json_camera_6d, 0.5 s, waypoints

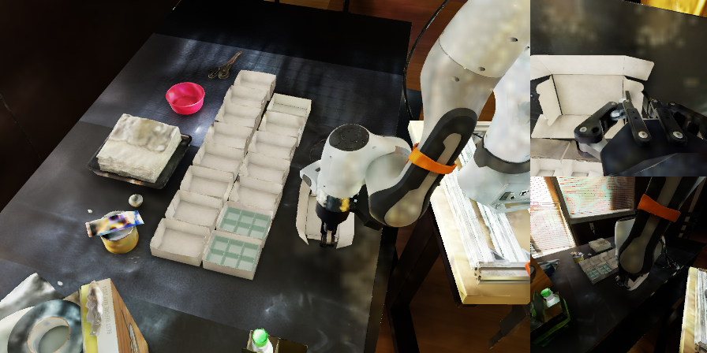R 145 149 1050, -1 64 77, -15 76 -64, 24. Camera 916, 0 -65 -76
{"arm": {"position": [0.145, 0.149, 1.050], "rotation": [0.989, 0.120, -0.087, -0.148, 0.758, -0.636], "gripper": 0.024}}

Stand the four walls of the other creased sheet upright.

{"arm": {"position": [0.147, 0.130, 1.047], "rotation": [0.991, 0.103, -0.089, -0.136, 0.754, -0.643], "gripper": 0.000}}
